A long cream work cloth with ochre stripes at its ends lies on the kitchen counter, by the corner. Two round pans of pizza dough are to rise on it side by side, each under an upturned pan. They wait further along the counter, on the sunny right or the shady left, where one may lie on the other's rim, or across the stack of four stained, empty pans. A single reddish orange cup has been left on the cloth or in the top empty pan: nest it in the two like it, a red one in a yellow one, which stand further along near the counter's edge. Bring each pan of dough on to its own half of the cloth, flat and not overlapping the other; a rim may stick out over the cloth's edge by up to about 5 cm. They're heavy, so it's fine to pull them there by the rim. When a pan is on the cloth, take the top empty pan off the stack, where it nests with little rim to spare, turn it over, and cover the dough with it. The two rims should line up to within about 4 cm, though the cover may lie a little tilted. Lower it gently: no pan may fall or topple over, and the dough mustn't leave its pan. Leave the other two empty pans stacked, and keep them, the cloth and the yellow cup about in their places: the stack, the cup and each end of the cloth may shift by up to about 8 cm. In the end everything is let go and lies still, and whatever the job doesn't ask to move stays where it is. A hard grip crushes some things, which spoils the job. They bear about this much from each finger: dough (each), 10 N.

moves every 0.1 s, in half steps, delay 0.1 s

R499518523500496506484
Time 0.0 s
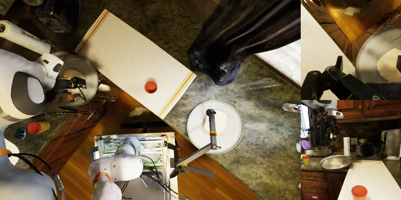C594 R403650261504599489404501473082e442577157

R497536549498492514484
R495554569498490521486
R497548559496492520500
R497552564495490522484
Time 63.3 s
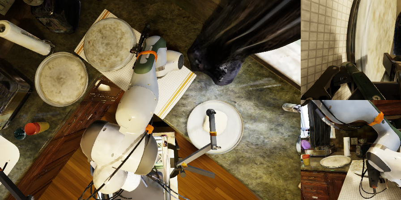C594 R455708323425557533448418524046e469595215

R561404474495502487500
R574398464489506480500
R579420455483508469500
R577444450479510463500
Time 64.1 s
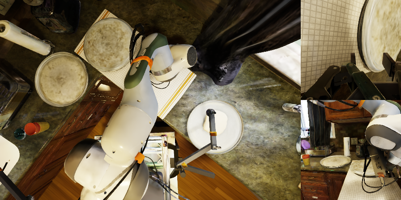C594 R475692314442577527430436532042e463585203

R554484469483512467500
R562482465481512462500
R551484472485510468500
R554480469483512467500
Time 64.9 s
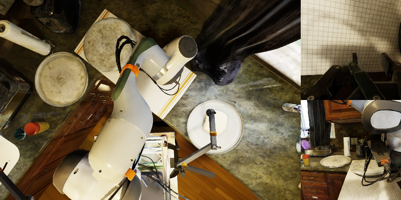C594 R494690303473595513416469545039e459582196

R548492464486510470495
R548494457485510470500
R551498450483510467500
R545500454486510470500
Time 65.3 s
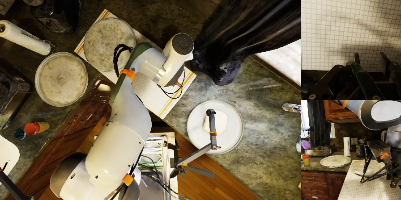C594 R503689296489599505414488549033e458581194

R546504448486510470500
R548506442486510470500
R545506445486510470500
R544510441486510470500
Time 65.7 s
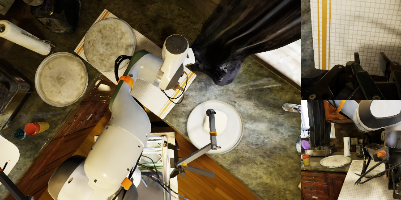C594 R512691287504600495415506552033e457580192

R543514438486510470500
R542516435486510470500
R541520433488510471500
R542522431488508471500
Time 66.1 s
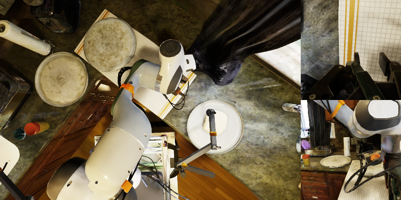C594 R520694277518597484419524554033e457580191

R541522428488508471500
R529516447493506480500
R527516446493506480500
R532516444491508479500
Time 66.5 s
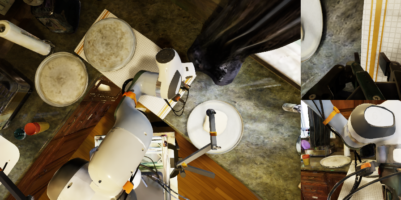C594 R527698266530592475424539553033e457580190

R539520434489508476500
R529516447491506479500
R532520444491506479500
R536522441490508478500
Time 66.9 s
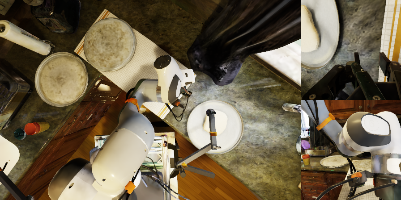C594 R533701256539586468430550551033e458580190

R540524435488508478500
R534522445488508482500
R531528457491506485500
R528528470494506489500
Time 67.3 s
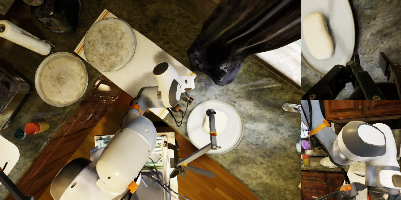C594 R538704247547580462437560549033e459580190

R527530477497506492500
R525528482499504493500
R522526488500504496500
R518522493
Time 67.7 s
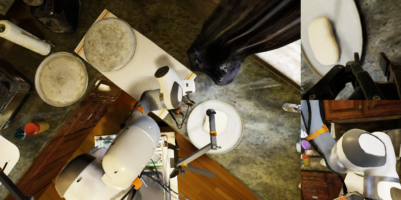C594 R542708242549576458440564547033e461581192

R515520495502502496500
R514520497
R514520497
R514520497
